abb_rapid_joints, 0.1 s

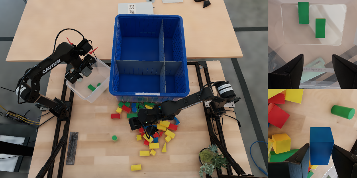R joints 12 108 71 -16 4 -100, -82 15 101, -6 61 -79, -32 74 59, 27. L joints 54 83 72 -77 0 93, 202 313 175, 4 -3 -100, -77 63 -5, 39. Camera -304 22 1037, 42 0 -91, -2 -100 -1
T_ROB_R: MoveAbsJ [12.0,107.6,71.0,-15.7,4.1,-99.6], vmax, fine, tool0;
T_ROB_R: g_MoveTo 27.1;
T_ROB_L: MoveAbsJ [53.9,82.5,72.4,-77.3,-0.2,93.0], vmax, fine, tool0;
T_ROB_L: g_MoveTo 39.0;

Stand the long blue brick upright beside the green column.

T_ROB_R: MoveAbsJ [11.0,110.4,71.8,-9.2,1.6,-85.8], vmax, fine, tool0;
T_ROB_R: g_MoveTo 0.0;
T_ROB_L: g_MoveTo 38.6;
